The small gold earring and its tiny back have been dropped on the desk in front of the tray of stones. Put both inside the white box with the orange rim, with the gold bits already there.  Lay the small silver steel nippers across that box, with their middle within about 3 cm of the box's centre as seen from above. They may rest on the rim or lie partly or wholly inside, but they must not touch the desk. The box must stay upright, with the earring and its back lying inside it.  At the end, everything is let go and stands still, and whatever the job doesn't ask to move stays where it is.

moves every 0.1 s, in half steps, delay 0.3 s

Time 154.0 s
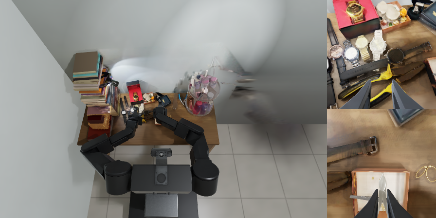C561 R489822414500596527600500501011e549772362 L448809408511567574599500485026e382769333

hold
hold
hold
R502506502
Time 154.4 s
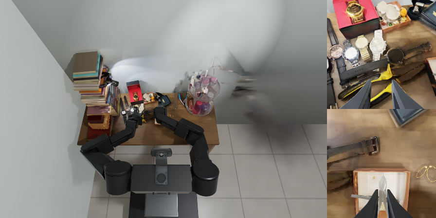C561 R489821414500596527600500501011e550772362 L448809408511567574599500485026e382769333

R504510504
R508518505
R510528501e500496502
R510528499e500492504
R514522501499502494490
R516514506500504496490
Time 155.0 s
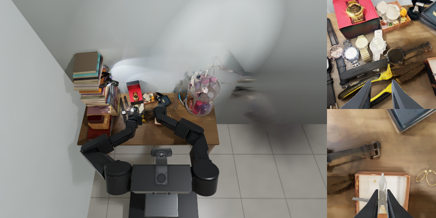C561 R488822415497596528600503502011e549772362 L448809408511567574599500485026e382769333

R512514503
R510514499498504498518
R510514497498504498518
R508512497498502498514
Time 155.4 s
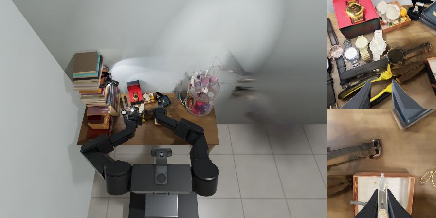C561 R488824415498596529600501502011e549772362 L448809408511567574599500485026e382769333

R506512499e500494504
R506512497
R510506501
R510502505
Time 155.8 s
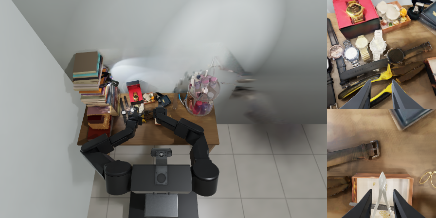C561 R488825415498596528600502501028e549772362 L448809408511567574599500485026e382769333

R508492503
R508482501
R512462501
R514450497
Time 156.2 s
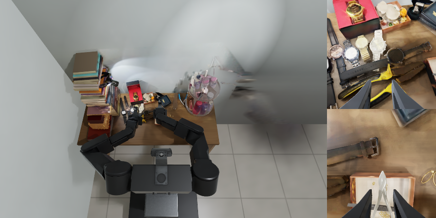C561 R489825414500596527600500501028e550771362 L448809408511567574599500485026e382769333

R533444495510496501500
R551444493516496500500e570464507
R566460484518496502500e583472496
R568464485520494500500
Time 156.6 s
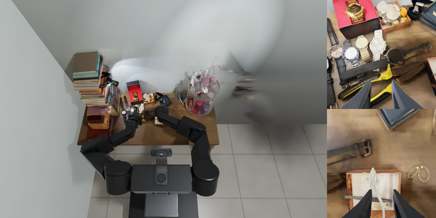C561 R494817415501596529600500499028e556767364 L448809408511567574599500485026e382769333

R557480477516494502500
R544488478514494501500
R528498477508496503500
R522500480506498503500
